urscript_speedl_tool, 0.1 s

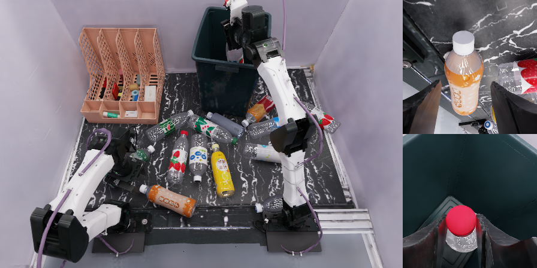R 100 582 757, -32 31 89, 89 -22 40, 31. L -239 846 301, 0 100 -1, 36 1 93, 58. Camera 954, -1 86 51, 100 2 0

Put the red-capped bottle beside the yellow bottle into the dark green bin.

speedl(in_tool([-0.119, 0.007, 0.070, 0.08, -0.30, 0.23]), a=5) # right
rq_move(255) # right
speedl(in_tool([0.000, 0.000, 0.000, 0.00, 0.00, 0.00]), a=5) # left
rq_move(88) # left
